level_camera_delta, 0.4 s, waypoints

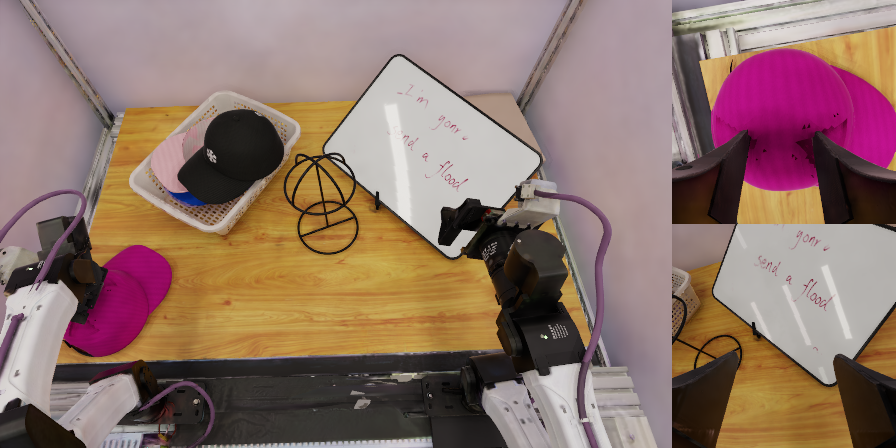R 227 605 352, -6 22 97, 96 27 0, 85. L -494 738 250, -66 74 12, 14 -3 99, 52. Camera 847, -1 87 49, 100 1 0

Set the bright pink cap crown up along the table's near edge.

R500500500 L506436511500508499531
